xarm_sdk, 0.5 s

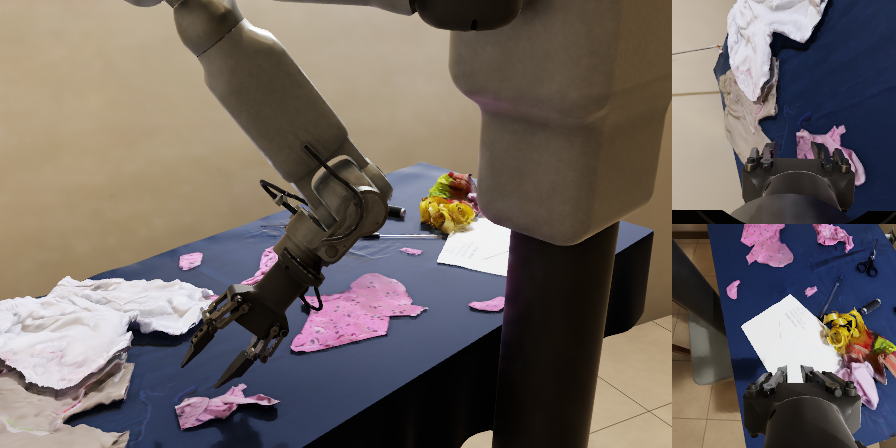R 255 -379 150, 9 37 -93, 97 -25 0, 23. L 254 373 51, 32 62 -71, -33 -63 -70, 55. Camera -498 880 625, 66 -65 -39, -70 -71 0
right.set_servo_cartesian([255.5, -378.7, 150.3, 180.0, -22.2, 75.6])
right.set_gripper_position(216)
left.set_servo_cartesian([253.5, 373.0, 50.8, -135.5, 0.0, -27.2])
left.set_gripper_position(524)

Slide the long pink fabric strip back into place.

right.set_servo_cartesian([255.2, -378.8, 150.1, 180.0, -22.2, 75.6])
right.set_gripper_position(209)
left.set_servo_cartesian([254.3, 375.5, 43.3, -135.3, 0.1, -27.2])
left.set_gripper_position(531)
